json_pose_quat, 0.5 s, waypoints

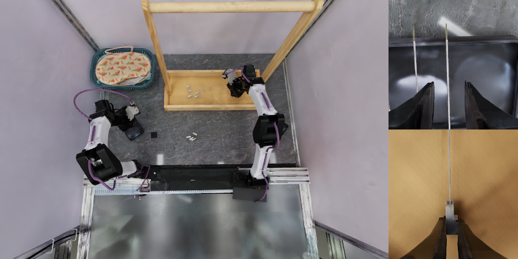R 502 -182 30, 27 40 -88, 82 -57 -1, 8. L 257 380 53, 31 -39 -87, -76 -65 2, 24. Camera 47 10 1004, 21 2 -98, 9 -100 0
{"right": {"position": [0.502, -0.182, 0.030], "rotation": [0.118, -0.858, -0.449, -0.219], "gripper": 0.008}, "left": {"position": [0.257, 0.380, 0.053], "rotation": [0.115, 0.880, -0.402, 0.227], "gripper": 0.024}}

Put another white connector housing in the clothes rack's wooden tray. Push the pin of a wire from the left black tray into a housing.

{"right": {"rotation": [0.122, -0.857, -0.450, -0.218], "gripper": 0.020}, "left": {"position": [0.258, 0.381, 0.053], "rotation": [0.113, 0.880, -0.404, 0.223]}}
